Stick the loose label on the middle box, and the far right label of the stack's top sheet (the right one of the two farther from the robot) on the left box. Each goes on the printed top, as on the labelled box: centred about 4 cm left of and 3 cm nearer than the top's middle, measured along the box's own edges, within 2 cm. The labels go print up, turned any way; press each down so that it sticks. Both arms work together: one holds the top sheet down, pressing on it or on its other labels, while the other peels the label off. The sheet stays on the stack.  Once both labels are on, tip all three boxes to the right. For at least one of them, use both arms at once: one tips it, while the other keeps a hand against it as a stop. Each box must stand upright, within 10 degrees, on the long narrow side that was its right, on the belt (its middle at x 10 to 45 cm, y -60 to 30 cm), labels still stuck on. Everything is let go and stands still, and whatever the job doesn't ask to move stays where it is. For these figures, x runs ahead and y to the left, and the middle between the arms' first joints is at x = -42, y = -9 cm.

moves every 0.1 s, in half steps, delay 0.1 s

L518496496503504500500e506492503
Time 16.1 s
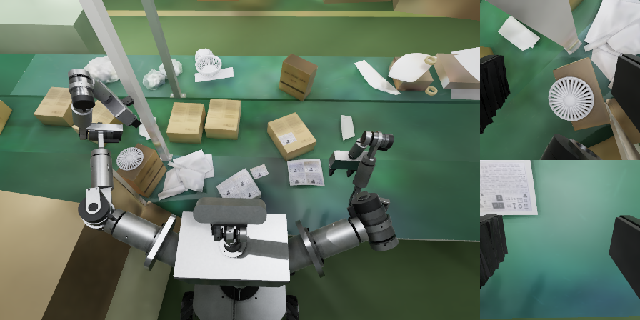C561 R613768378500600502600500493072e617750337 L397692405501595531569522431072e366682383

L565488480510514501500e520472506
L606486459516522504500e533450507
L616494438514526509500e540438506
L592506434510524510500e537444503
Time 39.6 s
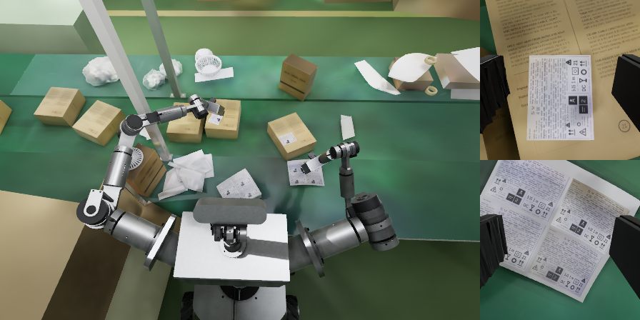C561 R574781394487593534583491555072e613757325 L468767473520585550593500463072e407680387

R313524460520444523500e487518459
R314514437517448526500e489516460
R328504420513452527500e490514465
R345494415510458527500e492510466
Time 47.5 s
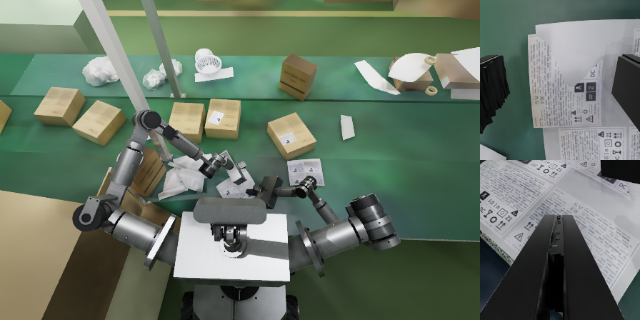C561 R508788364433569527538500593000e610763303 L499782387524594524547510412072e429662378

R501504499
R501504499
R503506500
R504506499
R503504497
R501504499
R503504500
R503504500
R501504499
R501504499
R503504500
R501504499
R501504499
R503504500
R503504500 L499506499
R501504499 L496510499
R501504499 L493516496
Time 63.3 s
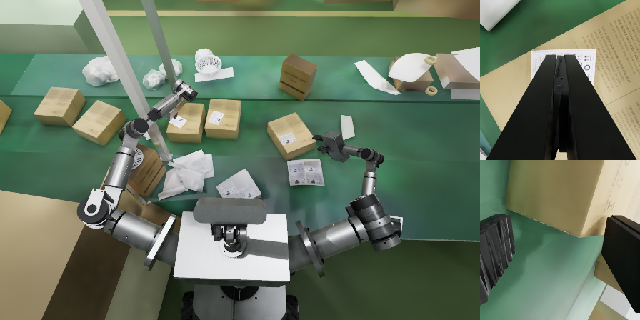C561 R599782430459567562453426548061e627755316 L412767467468593520553500585000e410684387

R499512496
R499512493
R499514493
R499516493
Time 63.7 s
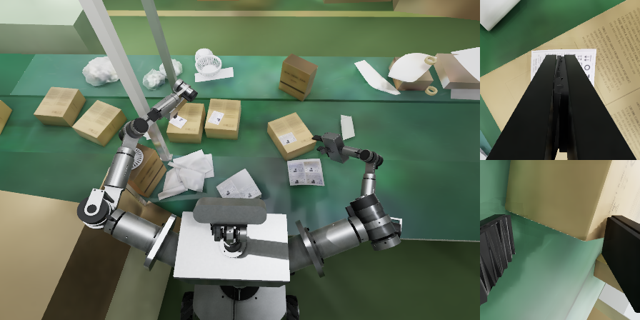C561 R599783431459565563454425547062e627756315 L412767467468593520553500585000e410684387

R503512494499504501500
R506510497494508506500e507498496
R508508497489512511500e506498500
R513508499487516516500
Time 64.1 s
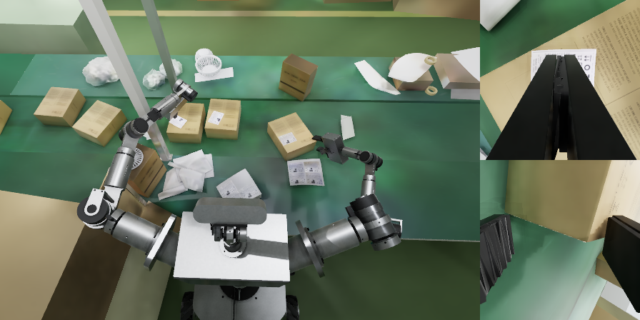C561 R599783430458565564458424550063e627756314 L412767467468593520553500585000e410684387

R513508499487518516500
R513508499487520516500
R513508499487520516500
R513508499487518516500
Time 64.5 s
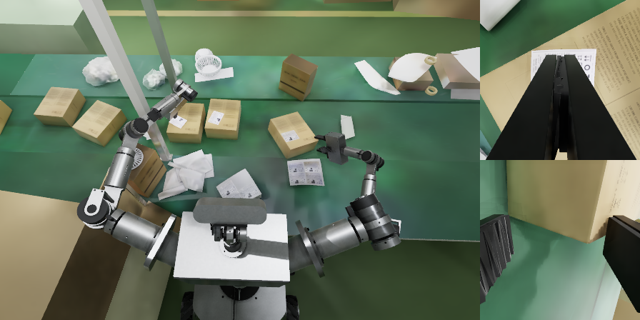C561 R601783431458565564478425562063e625756315 L412767467468593520553500585000e410684387

R511508500487518518500
R511510500487520518500
R510510499486520517500
R511512497486520517500
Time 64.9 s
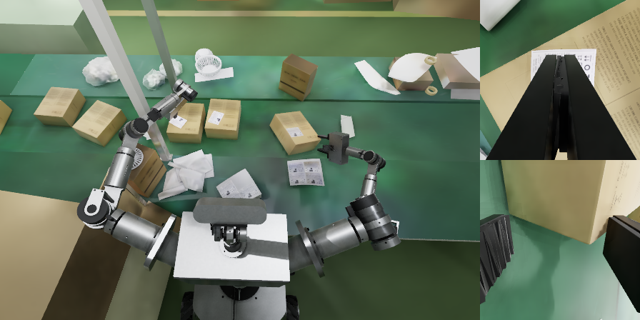C561 R604784431458565564496428569063e623757315 L412767467468593520553500585000e410684387

R511510500486522520500
R508510500486520520500
R508510500484520518500
R508510500484522521500
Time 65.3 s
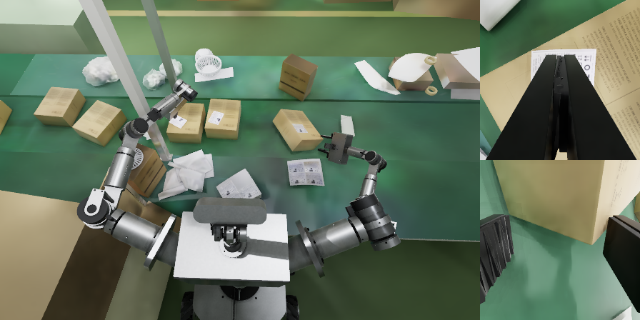C561 R606785432459565564518437575063e621757317 L412767467468593520553500585000e410684387

R507512501484524521500
R506514500484524521500
R504512501484522521500
R506512503484522521500
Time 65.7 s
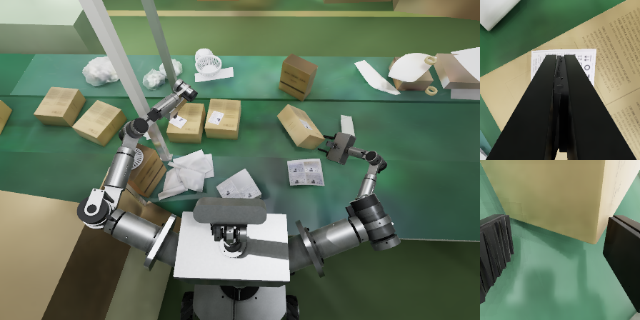C561 R608787432459565564541451576063e619758318 L412767467468593520553500585000e410684387

R506512503484524521500
R503512503486524523500
R503512506486522523500
R501512507483522523500
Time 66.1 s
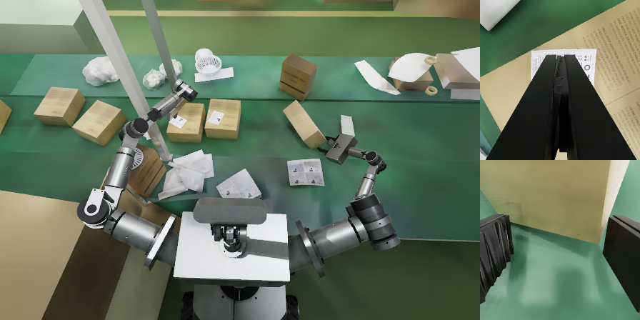C561 R609790433460566564562469572063e616758320 L412767467468593520553500585000e410684387

R501510507484524521500
R500506508486524523500
R506502509493512513500
R511496509
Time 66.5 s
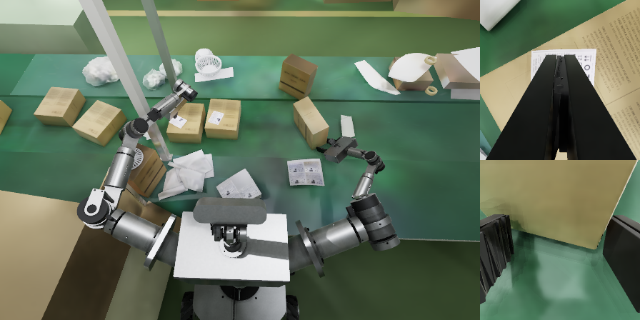C561 R609794434459567562577489563063e614757322 L412767467468593520553500585000e410684387

R507498504
R508498503
R511498503
R513496501
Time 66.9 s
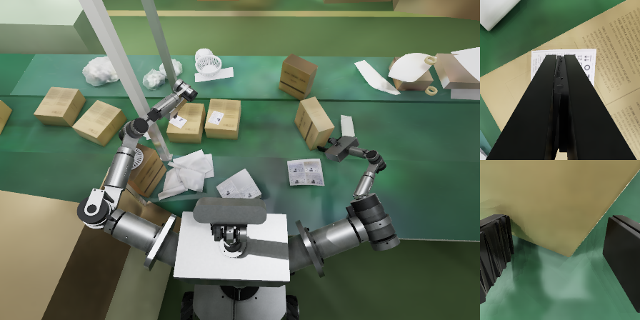C561 R611793434459567562577489563063e615757323 L412767467468593520553500585000e410684387

R507498501
R510494499
R517490494
R517486492
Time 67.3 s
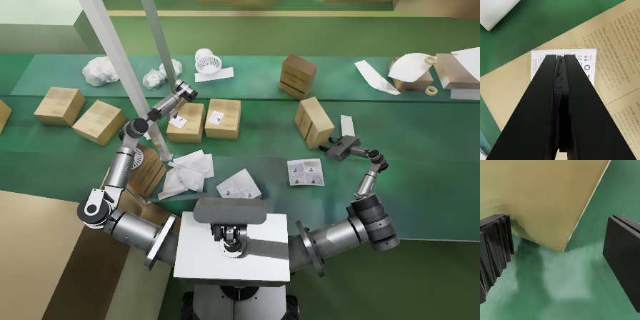C561 R613792434459567562577489563063e616756324 L412767467468593520553500585000e410684387

R516484487
R509492492
hold
hold
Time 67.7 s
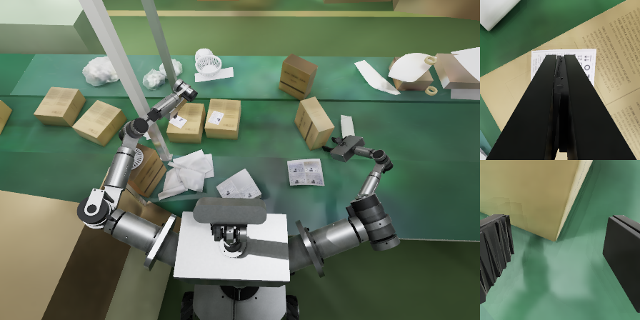C561 R616790432459567562576488564063e618756322 L412767467468593520553500585000e410684387

hold
R499498490499500501500e499502496
R492496460493500504500e492508483
R489496426487500504500e485514467
R490496397482502504500e478518455
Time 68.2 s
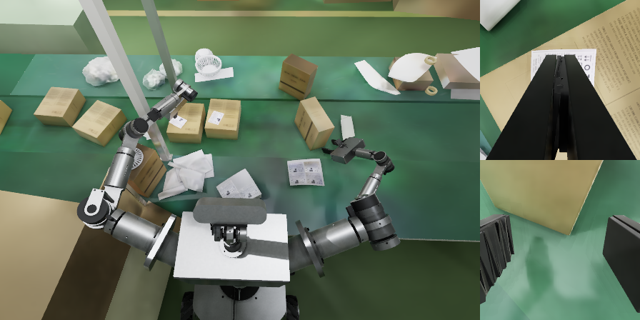C561 R614789426457568559576492564063e617757320 L412767467468593520553500585000e410684387

R493496377479504504500e475518446
R496498371477506503500e473516445
R499498377476508501500e476512450
R502500402480508500500e480508460
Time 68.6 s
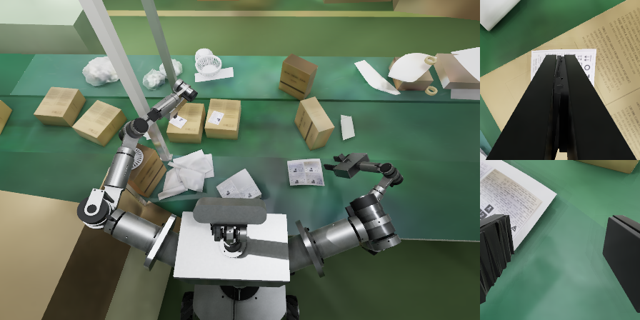C561 R613788396457577547579507561063e611761309 L412767467468593520553500585000e410684387

R503500438487506499500e487504473
R500502477e496502490
hold
hold
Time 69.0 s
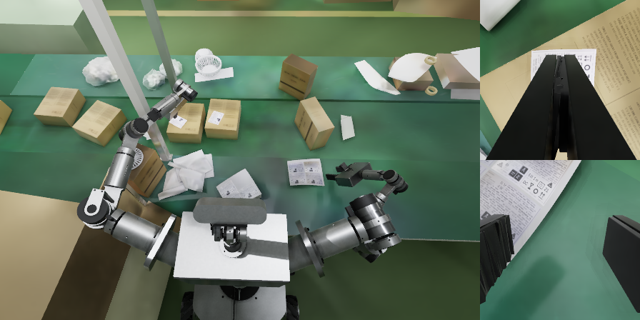C561 R613788388458580543580510559063e609762305 L412767467468593520553500585000e410684387

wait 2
R494500506e497500503
R477502523504494499500e493500510
R455506545508486497500e489500520
R431508563511482494500e482500530
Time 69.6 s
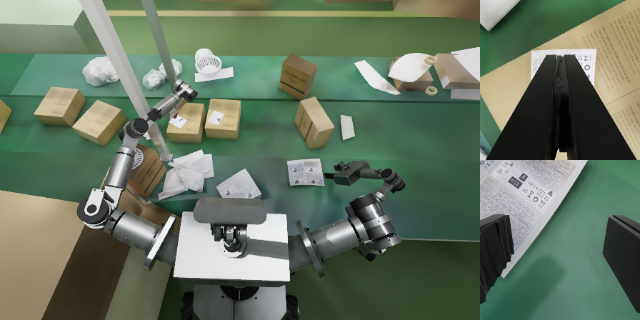C561 R609789392458579544579508561063e608762306 L412767467468593520553500585000e410684387

R409506579514476492500e476500538
R385504589517470489500e472498548
R368500597521468485500e467496552
R353496596524464479500e464492555
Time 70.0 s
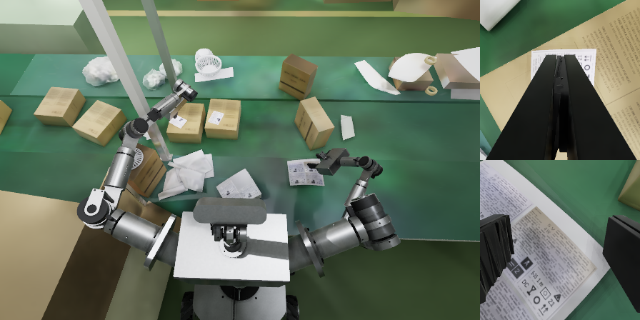C561 R589790410456578545566494575063e603761315 L412767467468593520553500585000e410684387

R341492593528460475500e463490556
R336484587534458472500e463486556
R339478579537460469500e464484555
R340476569540460466500e464480555
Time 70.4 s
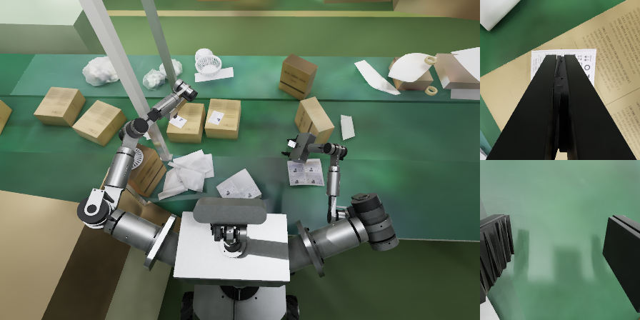C561 R551788432458575551534461585063e594758328 L412767467468593520553500585000e410684387

R341470559544458465500e466478554
R354468549544460465500e469476551
R370466542544464465500e472474548
R383464535544466468500e474474545
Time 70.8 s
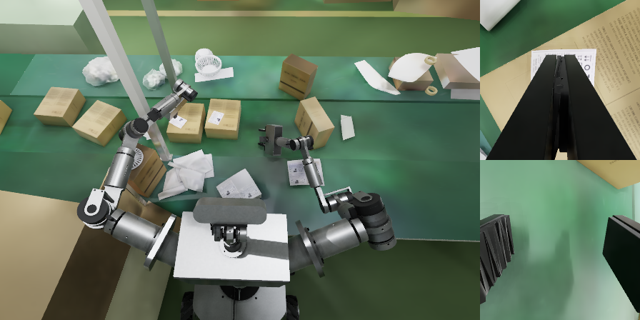C561 R523783442460568562500433574063e588754337 L412767467468593520553500585000e410684387

R398466528541468470500e477476540
R415470522537472472500e480478534
R435474517531478477500e484480527
R455480511521486485500e490486518
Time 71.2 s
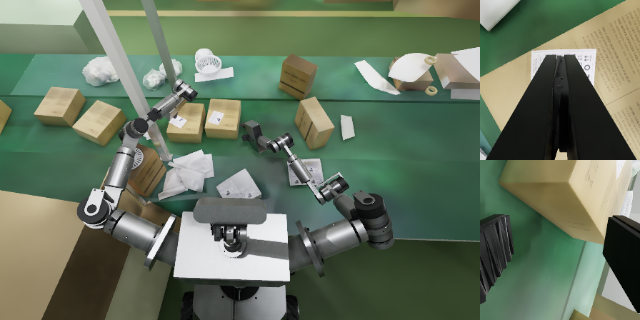C561 R503776448459557571470418548063e584750345 L412767467468593520553500585000e410684387

R475490506513492490500e494492511
R492496503506496497500e499496504
hold
hold
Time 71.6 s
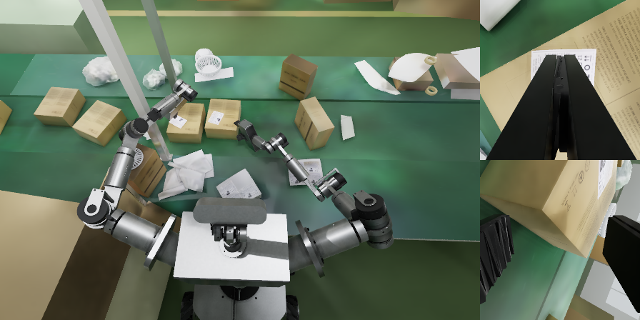C561 R498774449458553574463416539063e583748347 L412767467468593520553500585000e410684387

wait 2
Le500498500
L499498501503504506500e500496500
L501496504506508514500e503492500
L506496506508512517500e508492500
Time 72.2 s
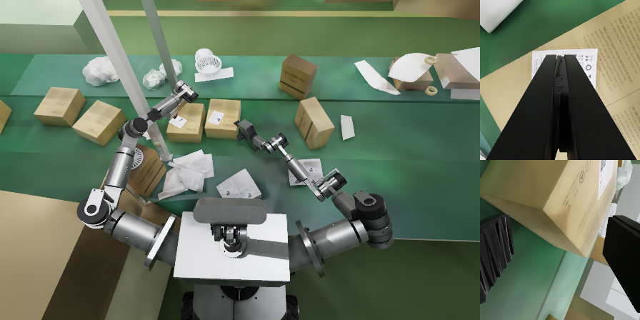C561 R498774449458553574463416539063e583748347 L413767467464591522555501583000e410682387

L514494509511516520500e504484499
L521492507514520523500e510484499
L531490509517526523500e507480499
L545492503515532521500e507478499
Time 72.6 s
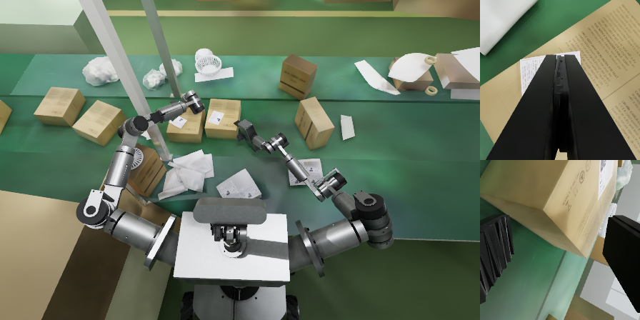C561 R498774449458553574463416539063e583748347 L417766468456582536565502576000e411680387

L558494499515536518500e508478497
L569500490517538514500e508476497
L576504480516540510500e507476496
L581510465510542507500e506476497
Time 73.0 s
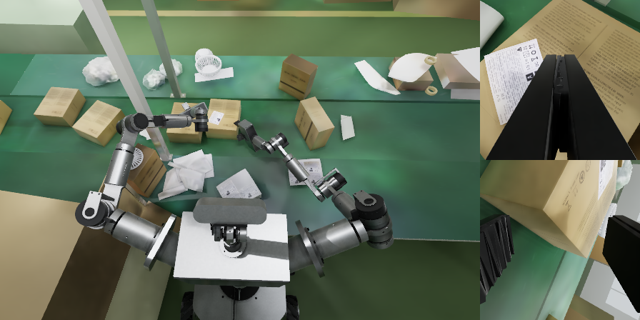C561 R498774449458553574463416539063e583748347 L430765467459571558583503555000e413675386

L581516454506542503500e504476496
L578522442503538500500e504478496
L568522435500534497500e504482496
L557522435497530497500e503482497
